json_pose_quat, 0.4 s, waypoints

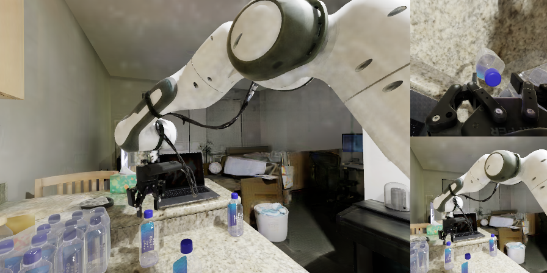R 677 53 179, -1 0 -100, -14 99 0, 65. Camera 111 324 434, 71 -70 1, -70 -71 -2
{"arm": {"position": [0.677, 0.053, 0.179], "rotation": [0.007, 0.070, -0.998, 0.001], "gripper": 0.065}}

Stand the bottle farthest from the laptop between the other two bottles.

{"arm": {"position": [0.664, 0.010, 0.230], "rotation": [0.004, 0.069, -0.998, 0.001], "gripper": 0.064}}
